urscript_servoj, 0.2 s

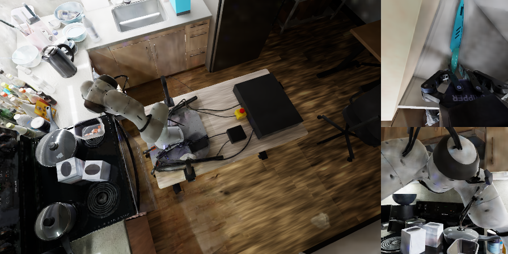R joints -38 51 -15 -109 71 163 -52, 341 -511 -167, 22 -12 -97, 85 50 13, 31. Camera -43 474 1254, -13 -36 -93, -94 35 0
servoj([-0.6582, 0.8870, -0.2574, -1.9105, 1.2339, 2.8481, -0.9068])
rq_move(166)

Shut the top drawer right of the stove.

servoj([-0.5524, 0.6756, -0.3875, -2.0658, 1.0820, 2.7647, -0.7615])
rq_move(167)
